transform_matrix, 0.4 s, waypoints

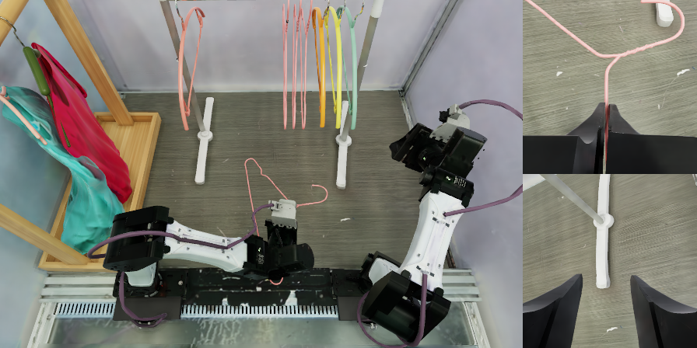R 291 -377 258, 88 2 -47, -16 -93 -34, 49. L 144 -88 114, 88 -29 -38, -25 -96 15, 3. Camera -169 -21 941, 49 1 -87, 0 -100 -1
right matrix: 0.438 -0.157 0.885 0.291 -0.378 -0.925 0.023 -0.377 0.815 -0.345 -0.465 0.258; gripper: 0.049
left matrix: 0.404 -0.249 0.880 0.144 0.041 -0.956 -0.289 -0.088 0.914 0.153 -0.376 0.114; gripper: 0.003

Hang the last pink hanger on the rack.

right matrix: 0.438 -0.157 0.885 0.291 -0.376 -0.926 0.022 -0.377 0.816 -0.343 -0.465 0.258; gripper: 0.050
left matrix: 0.360 -0.233 0.904 0.149 0.114 -0.950 -0.290 -0.093 0.926 0.208 -0.315 0.139; gripper: 0.000
